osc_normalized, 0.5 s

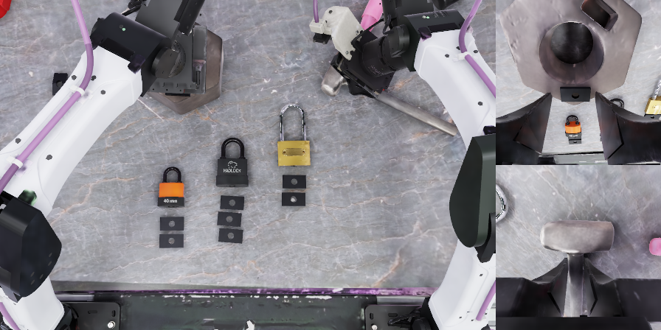R 424 -198 20, 10 40 -91, 89 -44 -9, 22. L 397 114 94, 32 -1 -95, -4 -100 -1, 59. Camera 142 -6 851, 15 0 -99, 1 -100 0

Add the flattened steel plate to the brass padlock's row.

[-0.009, 0.003, 0.025, 0.003, 0.019, 0.012, -0.08, -0.002, 0.001, 0.000, 0.002, 0.004, 0.000, -0.36]
